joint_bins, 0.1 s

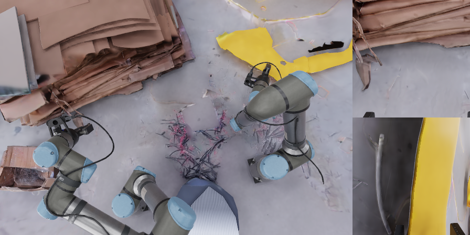R joints -76 -125 -140 42 45 -59, 550 -571 73, 70 -54 -47, 38 -27 88, 50. L joints -46 -53 -110 -84 71 40, 375 436 428, 51 1 -86, 1 -100 -1, 88. Camera 46 -30 1387, 26 4 -96, -24 -97 -10

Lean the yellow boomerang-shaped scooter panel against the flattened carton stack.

129 129 129 133 125 122 96 128 128 128 128 128 128 255
